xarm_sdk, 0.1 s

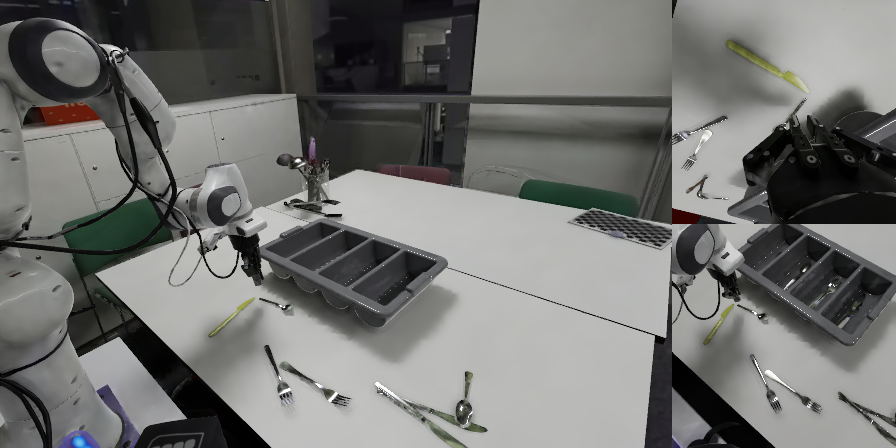R 492 115 86, 9 -9 -99, 72 70 0, 21. Camera 35 -645 639, 66 63 -42, 67 -74 -6
arm.set_servo_cartesian([492.2, 115.4, 85.9, 179.8, 7.2, 134.3])
arm.set_gripper_position(201)

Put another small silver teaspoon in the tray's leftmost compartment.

arm.set_servo_cartesian([492.4, 115.1, 86.0, 179.8, 7.2, 134.3])
arm.set_gripper_position(217)
